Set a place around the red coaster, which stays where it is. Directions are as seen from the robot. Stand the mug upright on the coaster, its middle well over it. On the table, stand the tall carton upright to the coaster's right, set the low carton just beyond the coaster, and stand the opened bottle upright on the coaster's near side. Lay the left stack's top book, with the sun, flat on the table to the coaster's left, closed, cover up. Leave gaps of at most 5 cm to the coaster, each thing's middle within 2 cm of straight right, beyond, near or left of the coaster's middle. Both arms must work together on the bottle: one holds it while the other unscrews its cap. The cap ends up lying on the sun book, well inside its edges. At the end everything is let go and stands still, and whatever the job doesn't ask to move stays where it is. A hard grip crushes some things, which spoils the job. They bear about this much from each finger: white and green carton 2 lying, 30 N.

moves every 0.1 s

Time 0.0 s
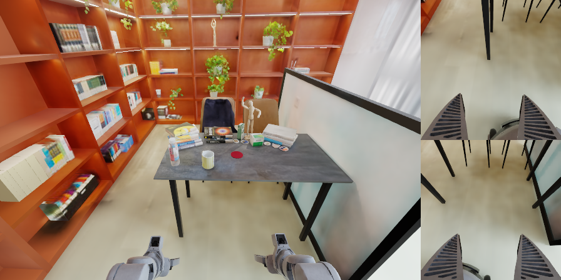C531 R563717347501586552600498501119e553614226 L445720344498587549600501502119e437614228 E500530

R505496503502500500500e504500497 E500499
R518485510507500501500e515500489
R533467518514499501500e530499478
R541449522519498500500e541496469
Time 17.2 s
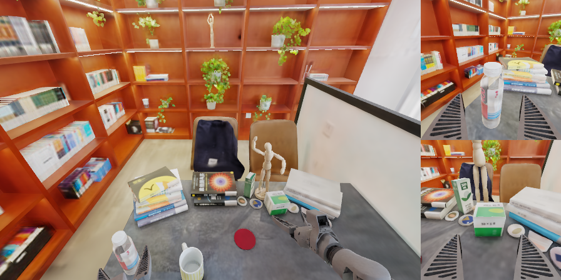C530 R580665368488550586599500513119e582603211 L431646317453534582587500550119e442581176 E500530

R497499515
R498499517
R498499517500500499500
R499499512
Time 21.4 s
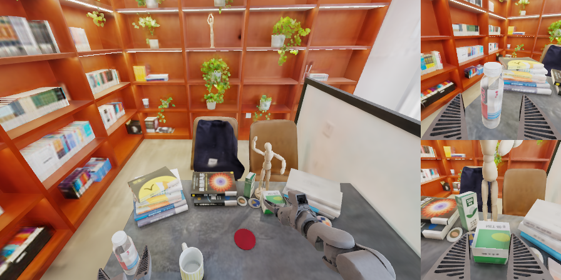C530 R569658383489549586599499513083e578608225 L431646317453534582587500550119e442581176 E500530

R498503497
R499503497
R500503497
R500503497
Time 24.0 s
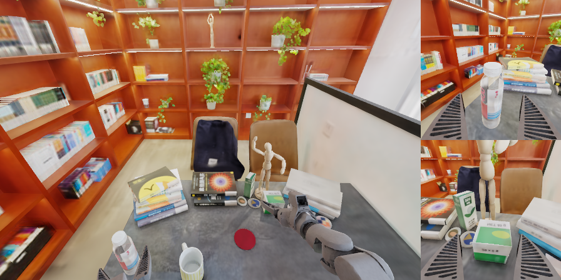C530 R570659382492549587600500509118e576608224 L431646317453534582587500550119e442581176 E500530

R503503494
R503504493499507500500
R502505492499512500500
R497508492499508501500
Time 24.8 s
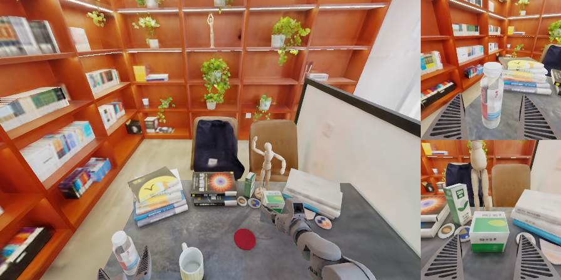C530 R572664379503550587600500497118e569609221 L431646317453534582587500550119e442581176 E500530

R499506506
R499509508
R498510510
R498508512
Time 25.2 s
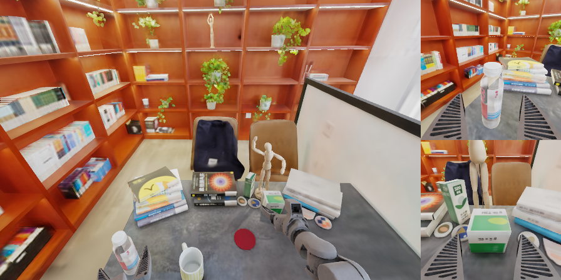C530 R572667381503550586600500497118e569609224 L431646317453534582587500550119e442581176 E500530

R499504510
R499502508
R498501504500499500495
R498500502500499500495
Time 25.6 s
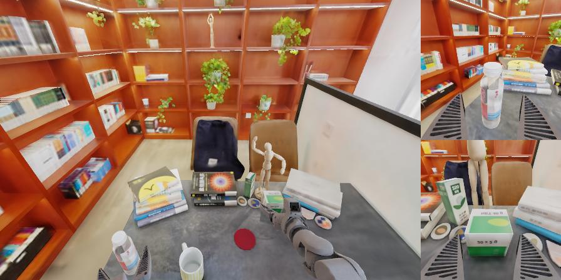C530 R572669384503550587600500497115e568610226 L431646317453534582587500550119e442581176 E500530

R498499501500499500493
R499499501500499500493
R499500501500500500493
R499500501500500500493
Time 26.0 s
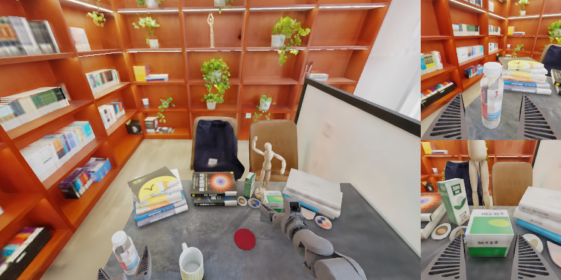C530 R572669384502550587600500498104e568610227 L431646317453534582587500550119e442581176 E500530

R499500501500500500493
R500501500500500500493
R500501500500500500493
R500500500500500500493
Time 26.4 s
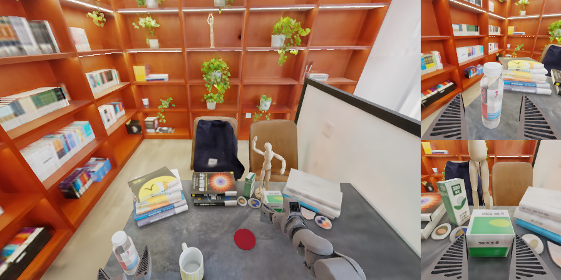C530 R572669384502550587600500498094e568610227 L431646317453534582587500550119e442581176 E500530

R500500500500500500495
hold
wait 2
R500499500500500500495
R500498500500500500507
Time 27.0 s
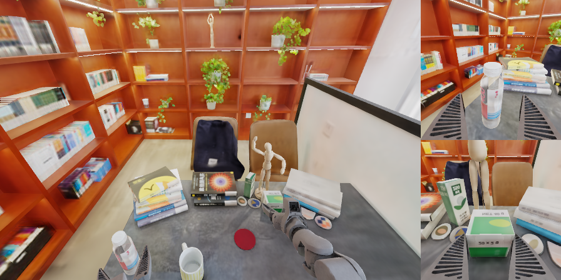C530 R572669384502550587600500498093e568610227 L431646317453534582587500550119e442581176 E500530

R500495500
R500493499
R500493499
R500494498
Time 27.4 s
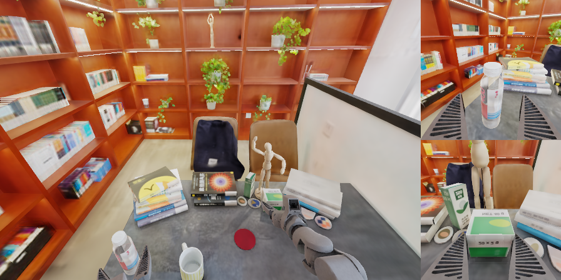C530 R571665385502549587600499498093e568610227 L431646317453534582587500550119e442581176 E500530

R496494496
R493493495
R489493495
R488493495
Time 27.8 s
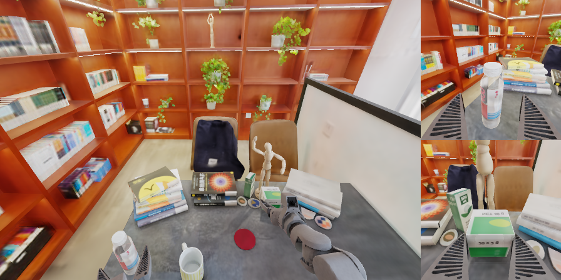C530 R568662384502549587600499498093e567610226 L431646317453534582587500550119e442581176 E500530

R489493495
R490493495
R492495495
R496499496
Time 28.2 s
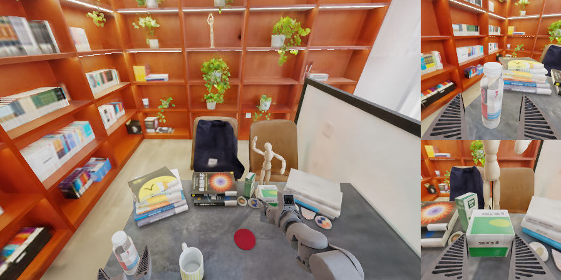C530 R564658384502549587600500498093e566610225 L431646317453534582587500550119e442581176 E500530

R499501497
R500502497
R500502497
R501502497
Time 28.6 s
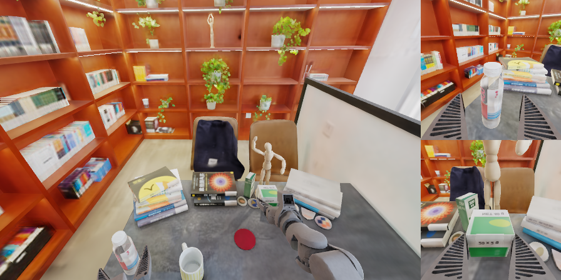C530 R564658383502549587600500498093e566610225 L431646317453534582587500550119e442581176 E500530

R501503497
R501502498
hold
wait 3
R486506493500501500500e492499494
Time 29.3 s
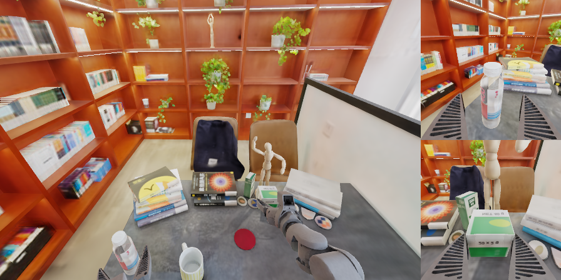C530 R563659382503550587600499497093e564609223 L431646317453534582587500550119e442581176 E500530

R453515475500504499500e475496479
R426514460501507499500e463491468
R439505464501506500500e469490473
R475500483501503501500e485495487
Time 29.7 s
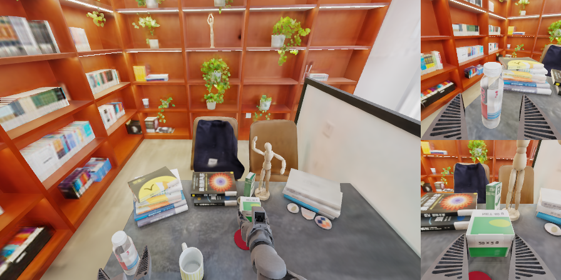C530 R540663370510549586600497491093e554607215 L431646317453534582587500550119e442581176 E500530

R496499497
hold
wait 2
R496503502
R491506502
